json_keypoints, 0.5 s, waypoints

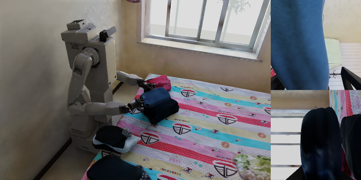R 487 -70 265, 67 75 -1, 0 -1 -100, 22. L 494 90 261, 74 -67 1, -1 0 100, 80. Camera 889 -1452 1375, -28 78 -56, 94 34 0
{"right": {"points": [407.1, -159.2, 266.0, 487.0, -69.4, 286.1, 487.0, -70.0, 243.8]}, "left": {"points": [405.2, 170.5, 259.4, 494.0, 90.5, 310.4, 494.9, 90.1, 210.8]}}

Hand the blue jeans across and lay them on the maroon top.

{"right": {"points": [407.1, -159.3, 266.0, 487.1, -69.6, 274.9, 487.1, -69.9, 254.9]}, "left": {"points": [414.1, 161.9, 258.1, 502.7, 81.3, 289.2, 503.1, 81.0, 229.2]}}
